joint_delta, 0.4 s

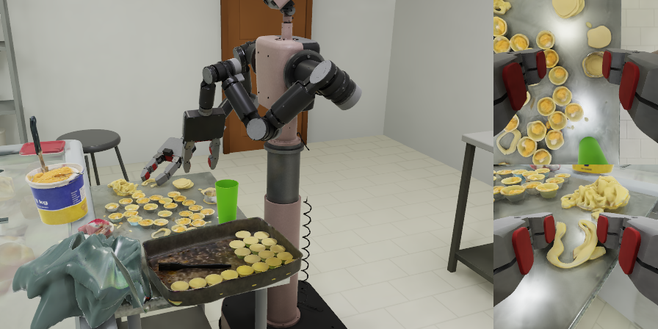R joints -107 63 -123 86 -23 11 -147, 516 -233 20, 70 59 -40, 64 -77 -3, 62. L joints -129 -111 134 -97 -33 115 20, 370 45 161, 1 -42 -91, -100 1 -2, 85. Torso joints 206. Base. Camera 814 1850 845, -31 -89 -34, -94 33 0

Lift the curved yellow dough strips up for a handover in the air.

R500500500500500499500496 L500500500500500500500501 B500500500
